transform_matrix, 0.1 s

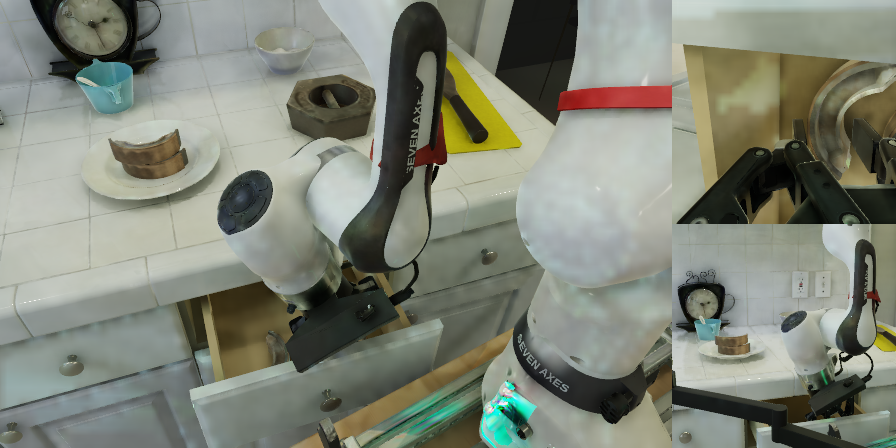R 242 113 67, -2 -41 -91, 16 90 -41, 39. Camera -130 374 714, 62 -38 -69, -51 -86 1
matrix: -0.986 0.164 -0.024 0.242 0.159 0.899 -0.407 0.113 -0.045 -0.405 -0.913 0.067; gripper: 0.039

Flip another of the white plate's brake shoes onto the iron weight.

matrix: -0.986 0.165 -0.026 0.241 0.161 0.900 -0.405 0.114 -0.044 -0.404 -0.914 0.067; gripper: 0.040
